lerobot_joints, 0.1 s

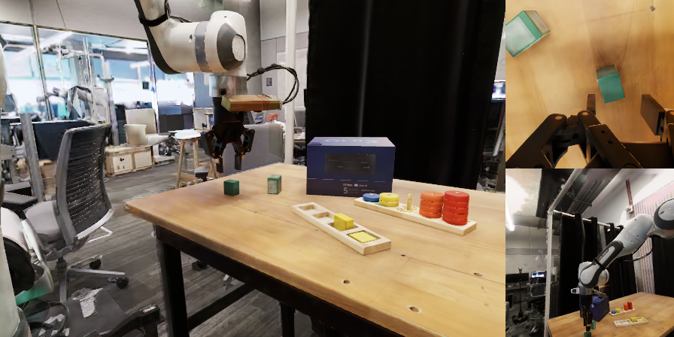R joints 14 16 18 -118 -3 134 -52, 503 313 68, 0 4 -100, -100 8 0, 45. Camera 59 -307 224, 63 75 -21, 76 -65 -3
{"j1.pos": 13.9, "j2.pos": 15.6, "j3.pos": 17.8, "j4.pos": -118.2, "j5.pos": -2.9, "j6.pos": 134.4, "j7.pos": -52.3, "grip.pos": 54}

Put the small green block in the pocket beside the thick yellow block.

{"j1.pos": 14.3, "j2.pos": 15.4, "j3.pos": 17.5, "j4.pos": -117.8, "j5.pos": -5.2, "j6.pos": 132.6, "j7.pos": -50.3, "grip.pos": 54}
